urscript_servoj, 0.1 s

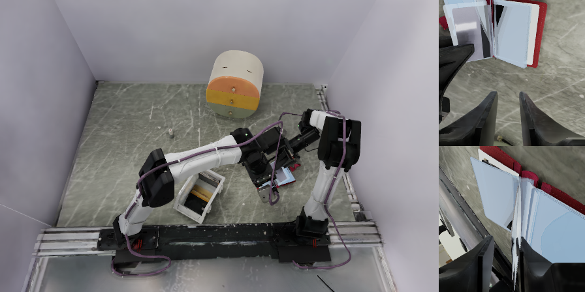R joints -9 123 79 -78 -42 -41, 258 -250 49, -27 73 -63, 20 -59 -78, 23. L joints -67 122 115 -63 13 94, 195 -155 146, -7 -41 -91, -31 88 -37, 19. Camera -175 35 938, 51 -5 -86, -3 -100 4
servoj([-0.1623, 2.1442, 1.3758, -1.3588, -0.7412, -0.7128]) # right
rq_move(191) # right
servoj([-1.1661, 2.1302, 2.0126, -1.0909, 0.2232, 1.6417]) # left
rq_move(203) # left

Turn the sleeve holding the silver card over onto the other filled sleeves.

servoj([-0.0860, 1.9835, 1.2754, -1.2860, -0.7251, -0.5815]) # right
rq_move(189) # right
rq_move(201) # left
